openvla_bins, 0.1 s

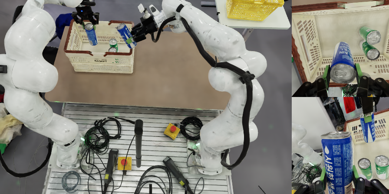R -96 -313 1083, -89 41 21, -16 -69 70, 53. L -314 -388 1123, -3 44 90, 100 3 1, 54. Camera 1130, 2 -43 -90

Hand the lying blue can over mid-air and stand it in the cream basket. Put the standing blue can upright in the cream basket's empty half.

123 127 126 133 118 130 39 125 129 139 128 128 128 40
